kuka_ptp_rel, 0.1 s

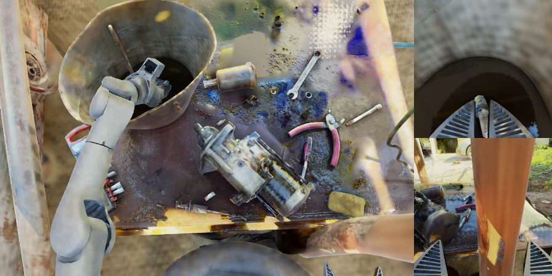R joints -142 4 7 -161 6 1 7, 288 -251 143, 94 2 -35, 1 -100 -3, 119. L joints -19 36 57 -50 -31 52 -35, 784 311 76, 53 -19 -83, -47 -88 -10, 19. Camera 257 89 1132, 32 6 -94, 11 -99 -2

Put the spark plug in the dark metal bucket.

L: PTP_REL {A1 -0.19, A2 -0.60, A3 0.23, A4 1.04, A5 0.20, A6 -0.29, A7 -0.03}
L: GRIP(0.0)
